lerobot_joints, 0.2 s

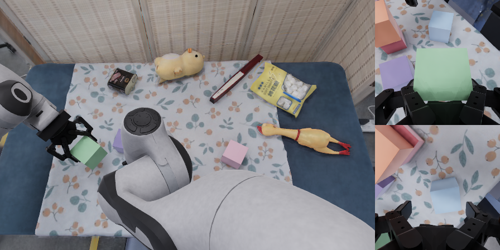R joints 9 7 35 -137 12 144 48, 350 120 153, -11 16 -98, -86 -50 1, 85. L joints 28 16 -10 -123 -19 108 108, 439 318 145, -34 -48 -81, -82 57 1, 65. Camera 195 -26 871, 41 2 -91, 0 -100 -2
{"right_j1.pos": 8.8, "right_j2.pos": 6.8, "right_j3.pos": 34.8, "right_j4.pos": -136.7, "right_j5.pos": 12.1, "right_j6.pos": 143.6, "right_j7.pos": 48.3, "right_grip.pos": 100, "left_j1.pos": 28.5, "left_j2.pos": 15.8, "left_j3.pos": -10.2, "left_j4.pos": -122.9, "left_j5.pos": -18.5, "left_j6.pos": 108.1, "left_j7.pos": 108.3, "left_grip.pos": 76}

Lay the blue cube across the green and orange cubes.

{"right_j1.pos": 8.4, "right_j2.pos": 11.8, "right_j3.pos": 36.5, "right_j4.pos": -137.8, "right_j5.pos": 14.6, "right_j6.pos": 147.5, "right_j7.pos": 36.2, "right_grip.pos": 100, "left_j1.pos": 25.6, "left_j2.pos": 13.9, "left_j3.pos": -12.3, "left_j4.pos": -125.8, "left_j5.pos": -28.6, "left_j6.pos": 115.2, "left_j7.pos": 97.1, "left_grip.pos": 29}
